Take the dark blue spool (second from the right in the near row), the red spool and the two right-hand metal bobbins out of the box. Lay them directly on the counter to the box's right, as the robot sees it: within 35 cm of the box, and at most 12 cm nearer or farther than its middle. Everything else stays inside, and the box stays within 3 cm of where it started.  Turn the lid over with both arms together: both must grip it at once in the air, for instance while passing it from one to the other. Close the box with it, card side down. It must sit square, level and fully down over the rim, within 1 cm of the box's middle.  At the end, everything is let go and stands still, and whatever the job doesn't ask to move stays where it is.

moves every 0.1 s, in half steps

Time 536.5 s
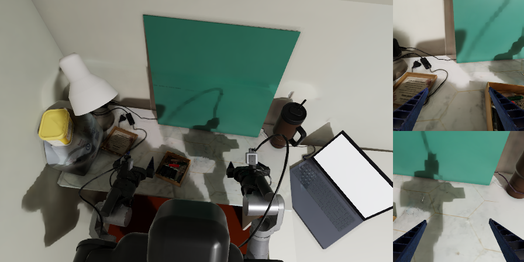C561 R552755358493558581600502507104e554751254 L444756366521527594598501478103e419749238

R488504495490504503460 L490508509490502503460
R475508489480508503460 L481514515482504505460
R459504486474508505460e514486565 L469514526476506509460
R453508485468510506460e520478575 L466522530471506512460e423482586
R457508484466510502468 L462520534471506512471e425474592
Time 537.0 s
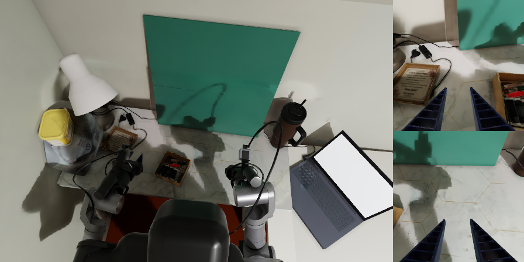C561 R544757354496574567600508496036e557746268 L438761370523548585596502473036e407747252

R453508485468512504484 L464522532471508512487
R465516478462514498500e656360614 L462520534470506510500
R459516476460514498500e590364611 L462520534468506510500
R457514480460514498500e526388601 L462520534469508512500
R447512489466512500500 L462520534471508512500
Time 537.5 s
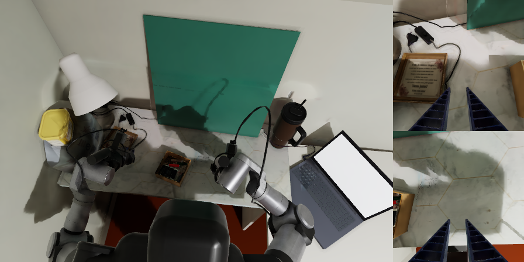C561 R531761349499592539598509481027e579721292 L428768378523572565594502465028e397737275

R440512495474510501500 L469520528472506510500
R432512498478508503500 L473518523476504507500
R436512498480508503500e450470543 L477516519480504507500
R436512502486506501500e452472537 L483512515484502505500
R434512508490504501500 L489510511488502503500
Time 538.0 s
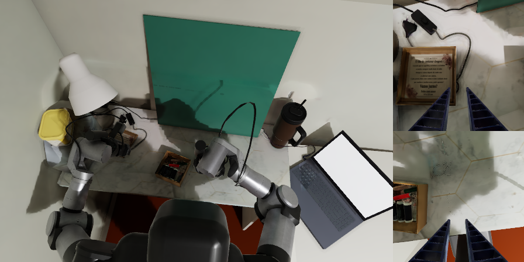C561 R514764348499597522596507473027e566713304 L423772383520584550592500462028e397729289

R430512506492502500500 L488508509488504505500
R458506504 L492504506492502502500
R456506506496502500500e473468522 L498500504
R442510509494504500500e459460526
R435510512494502498500
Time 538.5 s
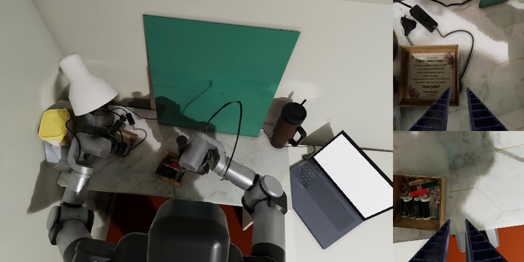C561 R498767350499599517595506471027e554708309 L421773384520587546592500461028e397727293

R458508506
R460508506496502500500
R452510507494502502500e459468512
R448508505e459462512
R469504512498502498500
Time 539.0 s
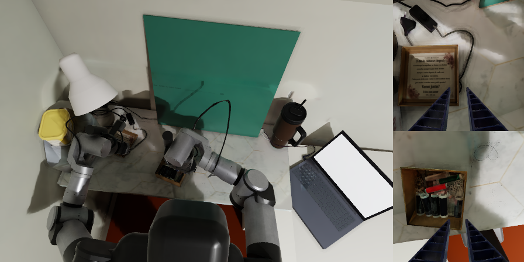C561 R487769351498599513595506469027e543703312 L421773384520587546592500461028e397727293

R470504504
R476504503
R480504503498502500500e478478503
R484502503e482474505
R492500506
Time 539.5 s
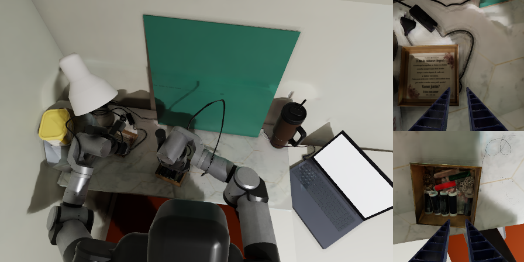C561 R481770352498599511595505468027e537699312 L421773384520587546592500461028e397727293

R490502503
R486502501
R488502503498500500500
R488502503e484480501
R492500500e492482502
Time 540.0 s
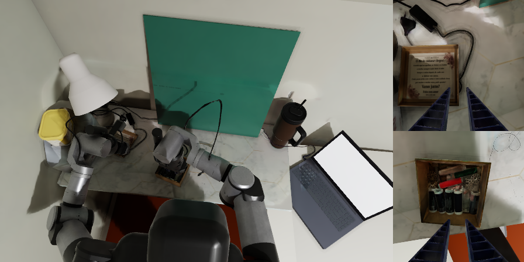C561 R478771351498600510595505468027e533697312 L421773384520587546592500461028e397727293

R504498506
R504498504
hold
hold
R502528502
R504560502
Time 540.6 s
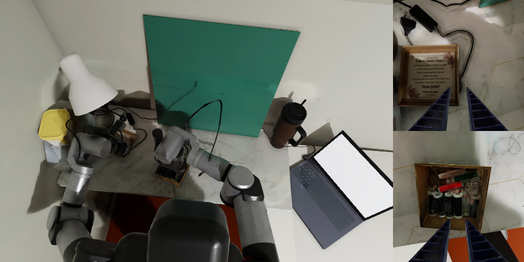C561 R478774353498599511595506468027e533698312 L421773384520587546592500461028e397727293

R504552496498502500500
R502538496
R498538500
R500536496
R502524496
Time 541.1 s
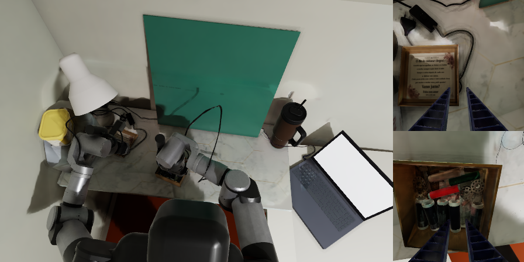C561 R479784353498599510594505467027e532702311 L421773384520587546592500461028e397727293

R502520496
R502520496
R502516496498500498473e496496500
R500506498500500498473e496492502
R500500502502500500483
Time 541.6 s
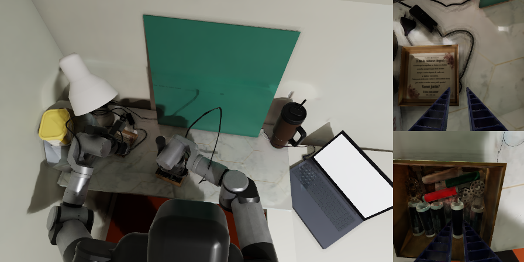C561 R479787352499599510594505467017e532703310 L421773384520587546592500461028e397727293

R498500498500498500483
R500502498500500500483
R498488498
R498474498
R500454502
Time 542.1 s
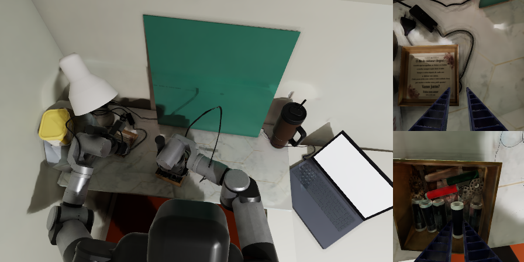C561 R480783352499599510594505467017e532701311 L421773384520587546592500461028e397727293

R500444502
R498440502
R498440500
R498464502
R498488502
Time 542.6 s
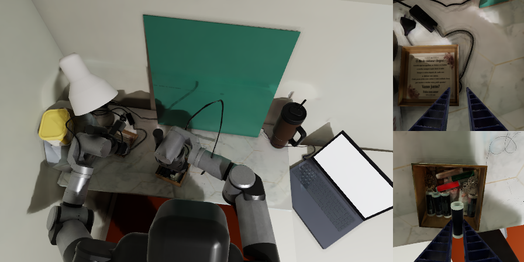C561 R479772352498599510594505467017e535695313 L421773384520587546592500461028e397727293

hold
hold
R526498501500488500490
R554498503500478500490
R570502506498476500490
R568502502498474500490
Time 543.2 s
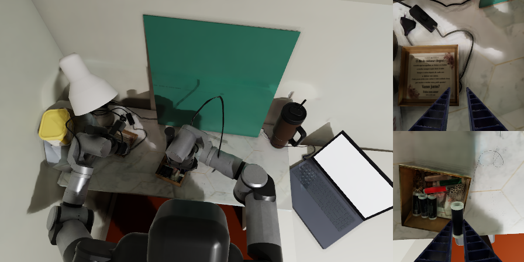C561 R490771353497599510598505483017e545695313 L421773384520587546592500461028e397727293

R560500503500478500490
R560500501500478500490
R564500500500474500490
R560502503500478500490
R560502503500478502490
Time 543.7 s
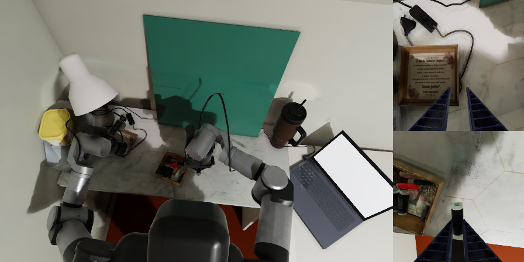C561 R507771354495599509600504505017e560695312 L421773384520587546592500460028e397727293

R566500502500474502490
R562500503500478500490
R558502503498478500490e539510486
R564504504498474500490e541512482
R556504505500480500490
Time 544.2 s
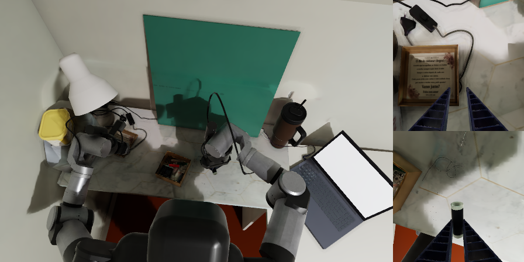C561 R524771355493600507596504528017e571696308 L421773384520587546592500460028e397727293

R546522503500476500490
R542542500500468502490
R532562498500472500490
R514572499500474500490
R500548496498484500490
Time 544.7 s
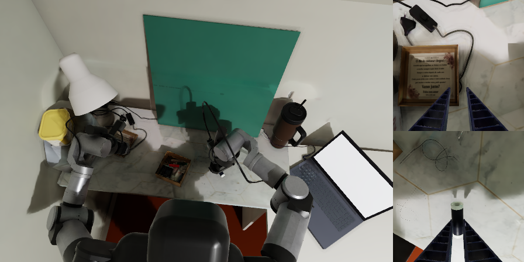C561 R531783356491599505585505552017e574701306 L421773384520587546592500460028e397727293

R502530498
R498526502
R500520498500498500514
R500508498500498500510
R500502498500500500508
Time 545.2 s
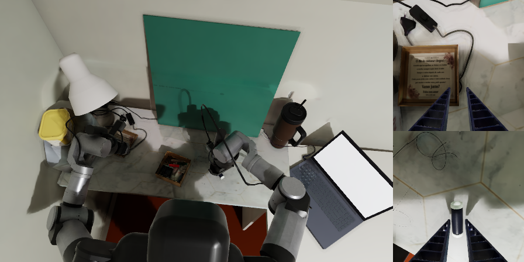C561 R531787356491599505585505553026e573703306 L421773384520587546592500460028e397727293

hold
hold
hold
R500472500502490500500
R500442500504478502500
R478432509508470504491
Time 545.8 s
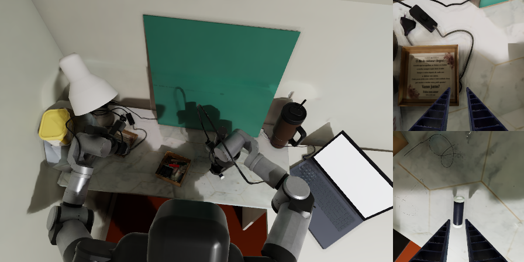C561 R530781355490599506578504562025e574700306 L421773384520587546592500460028e397727293

R459440510508466506491e494486506
R439464511508466506494e473500512
R427486514506472504500
R432494510504476504500
R437494513506478504500
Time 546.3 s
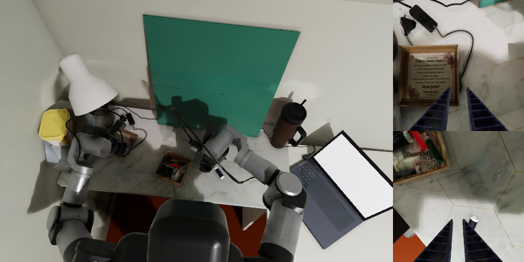C561 R515774358484598508558503581018e567699309 L421773384520587546592500460028e397727293

R435498514506476502500
R431498514506476502500
R433498516506476502500
R431498514506476504500
R433498514504478504500
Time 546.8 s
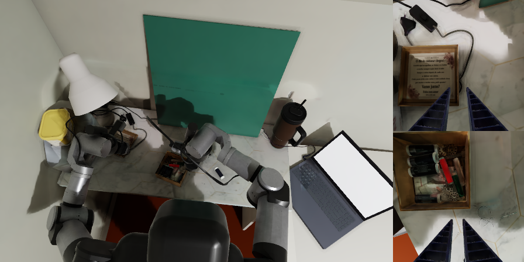C561 R497774361480597509538499593018e555699312 L421773384520587546592500460028e397727293

R439500513504478502500
R443498511504480502500e448506503
R452498509504484502500e456506500
R460498506502488502500
R472498508502492502500
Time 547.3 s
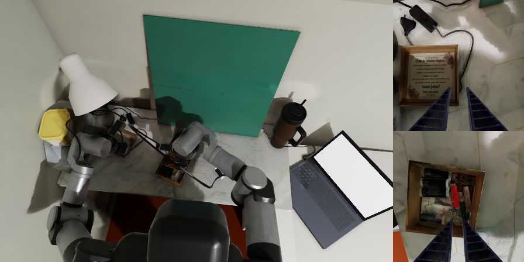C561 R485774364477597509522496597018e543700313 L421773384520587546592500460028e397727293

R476498505502494502500
R480498505502494502500
R480498503502494502500
R484498503502494500500
R484498503
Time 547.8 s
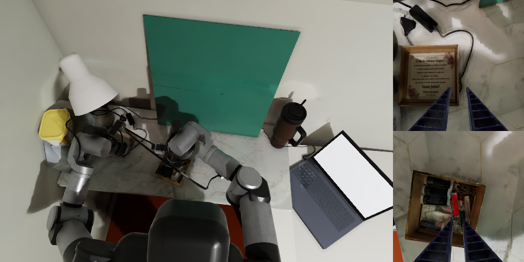C561 R480774365476597509517495598018e539699312 L421773384520587546592500460028e397727293

R486498503500496500500
R488498503
R486498503502496502500
R488498503
R494498500e496488502
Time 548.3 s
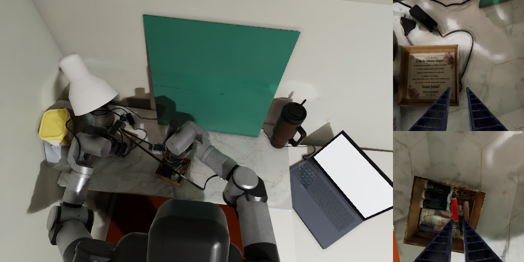C561 R477774365475596509514494599018e536699312 L421773384520587546592500460028e397727293

Re498488502
R504498504
hold
hold
hold
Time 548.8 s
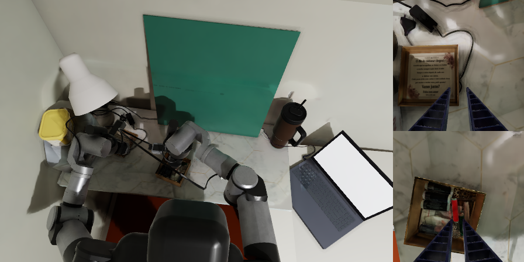C561 R478774365475596509514494599018e536698312 L421773384520587546592500460028e397727293

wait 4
R502520500
R504542498
R504552494
R500548496
R500538498
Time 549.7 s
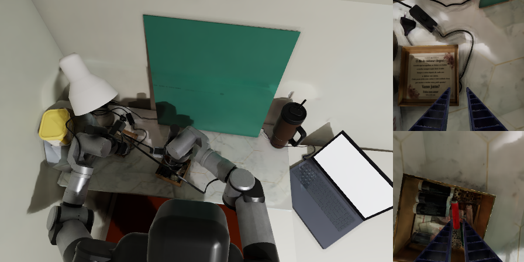C561 R478783365475596510514494599018e535702311 L421773384520587546592500460028e397727293

R502530498
R502522498
R500518496
R500512496498500500482
R500506498498498500482
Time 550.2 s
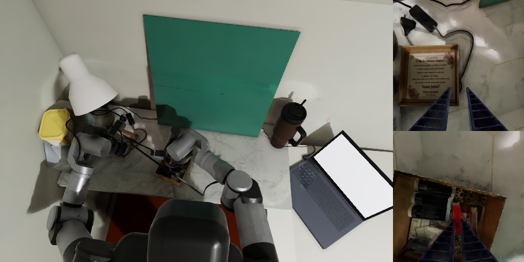C561 R478787365475596509513494599011e534703311 L421773384520587546592500460028e397727293

R500504498500500500489
R500504498500500498489
R502504498500500500489
R502490498
R502474498
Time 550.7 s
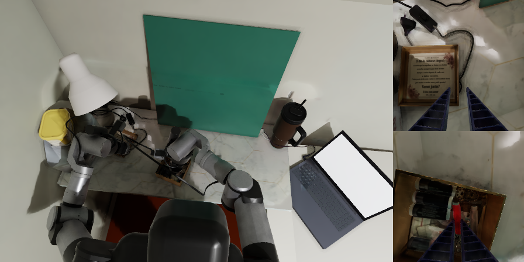C561 R478786365475596509514494599011e535703311 L421773384520587546592500460028e397727293

R498454500
R496442502
R496436502
R498436502e509460510
R498460502e502472506
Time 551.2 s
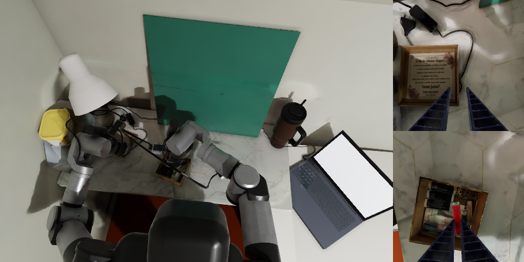C561 R478772364474596509514495599011e538696313 L421773384520587546592500460028e397727293

R502488504
hold
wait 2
R528498504
R556498507
R573500510498502498490
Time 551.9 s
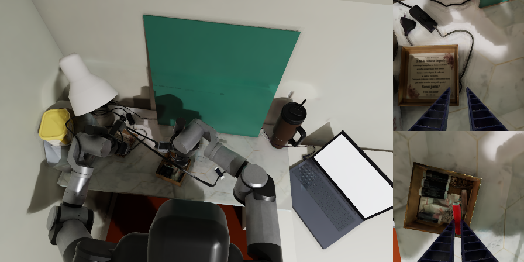C561 R486771366475596509514494599011e545695313 L421773384520587546592500460028e397727293

R566500506
R569500508500504502490
R544500504
R542500504
R554498507
